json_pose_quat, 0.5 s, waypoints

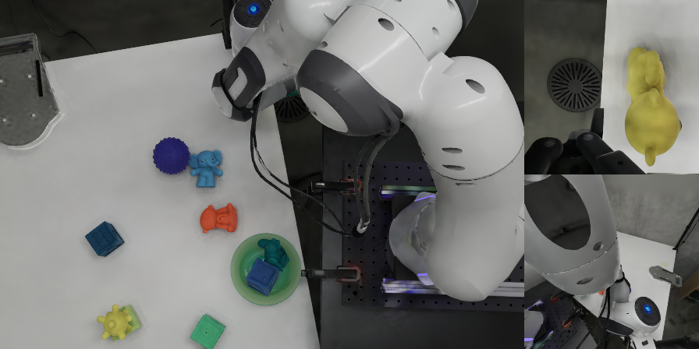R 350 -352 67, 0 1 -100, 97 24 0, 71. Camera 327 100 1234, 0 -20 -98, -100 -2 0
{"arm": {"position": [0.350, -0.352, 0.067], "rotation": [0.004, -0.616, -0.787, -0.001], "gripper": 0.071}}

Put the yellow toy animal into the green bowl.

{"arm": {"position": [0.351, -0.353, 0.053], "rotation": [0.005, -0.616, -0.788, 0.001], "gripper": 0.058}}
